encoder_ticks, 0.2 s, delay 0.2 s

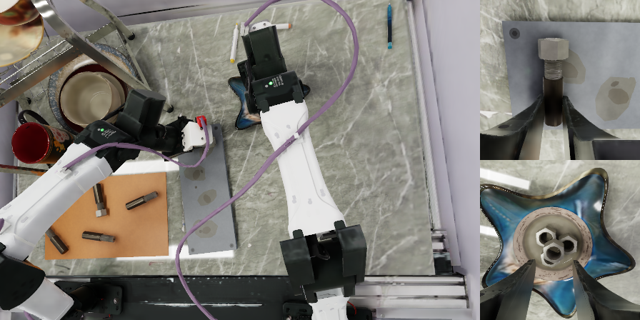R joints 15 136 120 -44 -1 -4, 535 -160 75, 49 16 -86, 33 -95 1, 44. L joints -28 128 98 -41 26 47, 407 33 37, 7 -54 -84, -99 -17 2, 20. Camera 304 -194 707, 10 15 -98, 3 -99 -14
2213,3596,3409,1549,2039,2003,44,1725,3502,3167,1587,2341,2584,20

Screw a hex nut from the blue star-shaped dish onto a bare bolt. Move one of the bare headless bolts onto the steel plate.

2213,3596,3409,1550,2039,2003,44,1725,3503,3168,1586,2342,2584,38
